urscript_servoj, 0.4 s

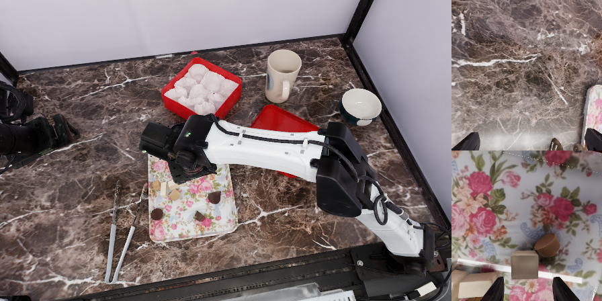R joints 64 140 123 -62 14 49, 290 36 48, 31 5 -95, 18 -98 0, 44. L joints -7 86 65 -41 8 -21, 359 331 141, 44 -21 -88, 14 -95 29, 95. Camera -35 4 716, 48 -8 -88, -16 -99 0
servoj([1.1122, 2.4398, 2.1528, -1.0773, 0.2518, 0.8564]) # right
rq_move(136) # right
servoj([-0.1238, 1.4984, 1.1374, -0.7168, 0.1426, -0.3747]) # left
rq_move(0) # left

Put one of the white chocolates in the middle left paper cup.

servoj([1.1065, 2.4673, 2.1109, -1.0073, 0.2487, 0.8498]) # right
rq_move(137) # right
